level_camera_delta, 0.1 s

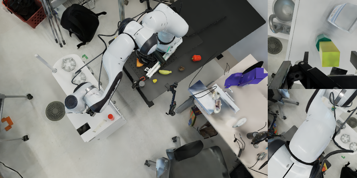R -312 1294 145, 2 100 1, 79 -1 -61, 77. Camera 2027, -1 98 21, 100 1 0

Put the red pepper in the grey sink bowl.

R517462511501500499501
